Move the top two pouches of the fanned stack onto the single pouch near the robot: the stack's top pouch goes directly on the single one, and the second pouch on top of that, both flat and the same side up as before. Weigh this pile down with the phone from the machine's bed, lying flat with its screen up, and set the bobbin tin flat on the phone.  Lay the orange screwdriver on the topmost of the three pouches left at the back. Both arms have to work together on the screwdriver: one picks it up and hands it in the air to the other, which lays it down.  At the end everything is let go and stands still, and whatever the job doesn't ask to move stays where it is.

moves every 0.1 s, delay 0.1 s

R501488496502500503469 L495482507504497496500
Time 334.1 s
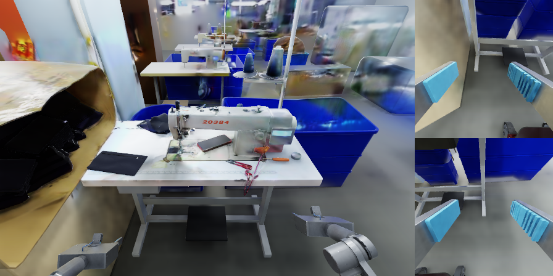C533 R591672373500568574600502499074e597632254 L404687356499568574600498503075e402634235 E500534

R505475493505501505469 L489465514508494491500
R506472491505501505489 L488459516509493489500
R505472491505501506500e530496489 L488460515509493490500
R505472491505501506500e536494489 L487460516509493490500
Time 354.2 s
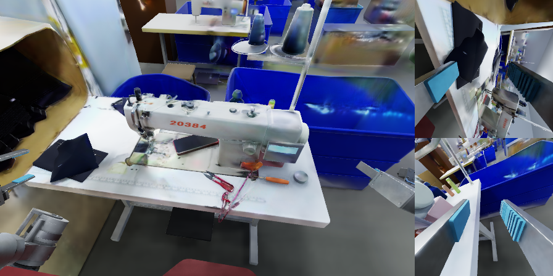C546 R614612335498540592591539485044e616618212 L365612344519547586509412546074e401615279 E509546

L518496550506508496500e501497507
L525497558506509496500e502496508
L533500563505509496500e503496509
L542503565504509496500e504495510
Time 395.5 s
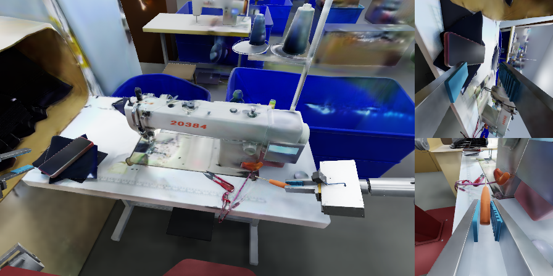C546 R557623327417546530534500594014e643588244 L365610345521549585512413547046e388619261 E509546

R502495496
hold
hold
hold
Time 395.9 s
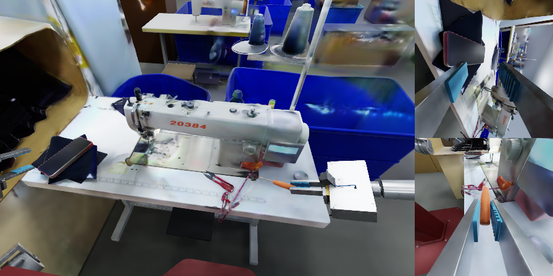C546 R557619324417546531535500594014e646586241 L365610345521549585512413547046e388619261 E509546

R497501500e499501501
R488502500500498499490e495505506
R477503499500496499490e489510512
R467503498501495499490e483514516
R459504498501495499490e477518520
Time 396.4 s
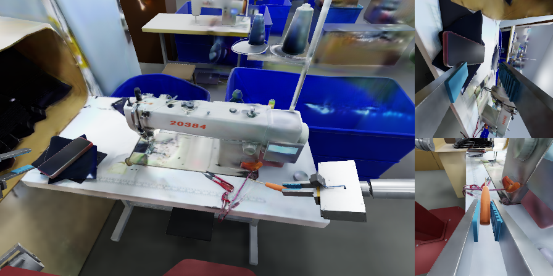C546 R550621324417548528531499595014e642589245 L365610345521548585512413547046e388619261 E509546

R452503499501494499490e470520523
R446501499501494499490e464520526
R444499500501495499490e459520525
R443497500501497499490e455519523
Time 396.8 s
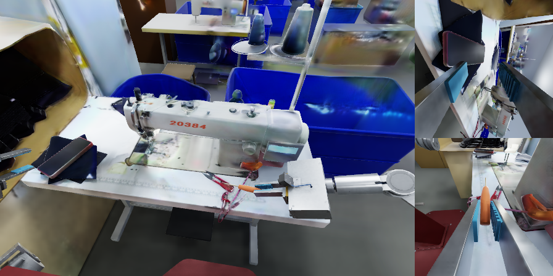C546 R529622324416549522524497597014e629597254 L365610345521548585512413547046e388619261 E509546

R442493500e452517520
R442491501e450515517
R446488501501500501490e450512514
R450486501500502501490e452509510
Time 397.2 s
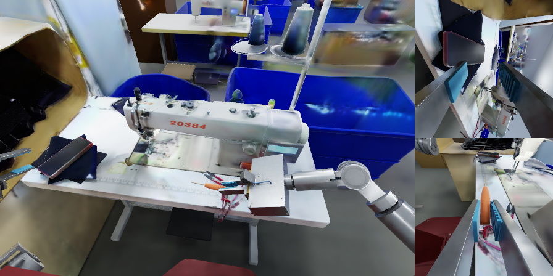C546 R505619324415549521522497597014e609604263 L365610345521548585512413547046e388619261 E509546

R455486501499503502490e456506507
R462486500500503502490e461504504
R468487498499502502490e467502502
R477490499e476500502
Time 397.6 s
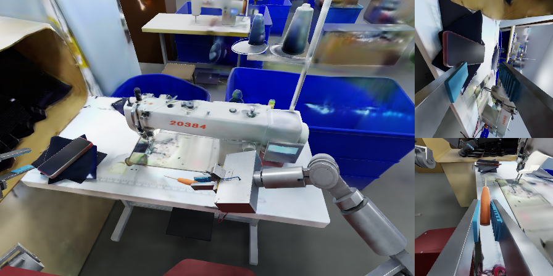C546 R487613325415547524527498596014e591607265 L365610345521548585512413547046e388619261 E509546

R486493499500501501490e486500501
R496498500e496501499
hold
hold
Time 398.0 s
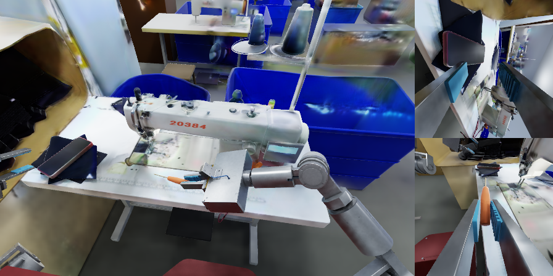C546 R482611324415547525528499596014e585607265 L365610345521548585512413547046e388619261 E509546

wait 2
L502500500500501500500e500500500
L507501503501504501500e501500502
L515503506501508503500e502500505
L523504509501512505500e503499507
L529504511502515506500e503499509
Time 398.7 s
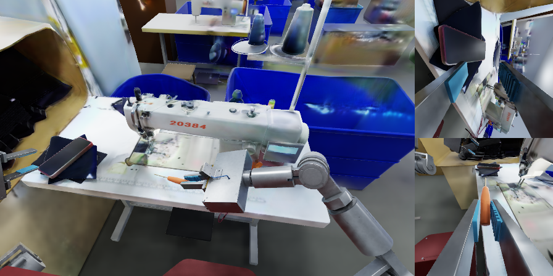C546 R482611324415547525528499596014e585607265 L369611346526549583520413545046e389619263 E509546

L535504511503518506500e505499511
L541503511505521507500e506498514
L546502511506524509500e506497515
L550501510507526510500e506496517
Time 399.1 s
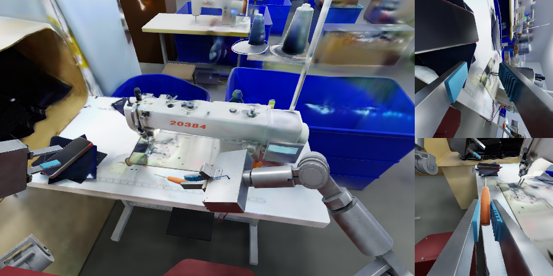C546 R482611324415547525528499596014e585607265 L385613351544549575541415531046e391618268 E509546

L553499508510528510500e507496517
L556498505512530509500e508495518
L559496502513531510500e508494520
L558494499515532510500e508493520
